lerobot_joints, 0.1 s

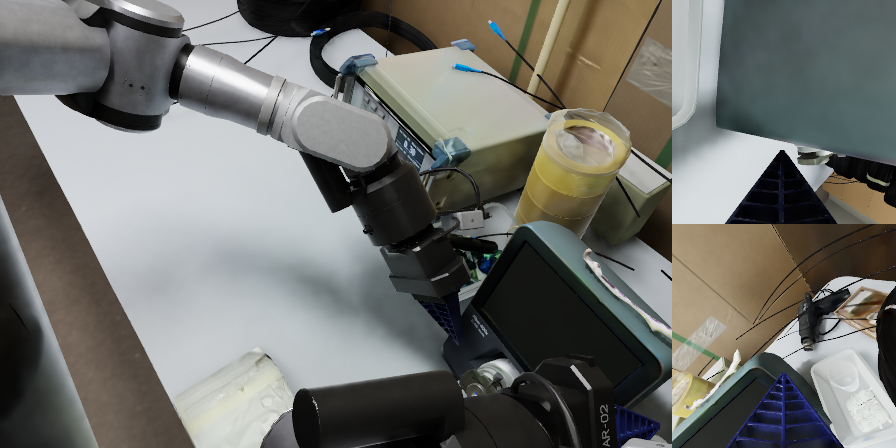R joints 3 -22 14 -144 25 70 -13, 420 -288 274, 89 -31 -33, -45 -70 -55, 0. L joints -63 28 -64 -61 -76 -42 -119, 436 -90 99, 11 -71 -69, 7 -69 72, 0. Camera 126 -262 718, 36 52 -78, 82 -57 0
{"right_j1.pos": 3.2, "right_j2.pos": -21.7, "right_j3.pos": 14.5, "right_j4.pos": -143.9, "right_j5.pos": 25.1, "right_j6.pos": 70.4, "right_j7.pos": -12.7, "right_grip.pos": 0, "left_j1.pos": -63.2, "left_j2.pos": 28.1, "left_j3.pos": -64.0, "left_j4.pos": -60.8, "left_j5.pos": -76.0, "left_j6.pos": -41.8, "left_j7.pos": -119.0, "left_grip.pos": 0}

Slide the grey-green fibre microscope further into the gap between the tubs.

{"right_j1.pos": 3.2, "right_j2.pos": -21.7, "right_j3.pos": 14.5, "right_j4.pos": -143.9, "right_j5.pos": 25.1, "right_j6.pos": 70.4, "right_j7.pos": -12.8, "right_grip.pos": 0, "left_j1.pos": -63.2, "left_j2.pos": 28.0, "left_j3.pos": -63.9, "left_j4.pos": -60.5, "left_j5.pos": -75.9, "left_j6.pos": -41.9, "left_j7.pos": -118.9, "left_grip.pos": 0}
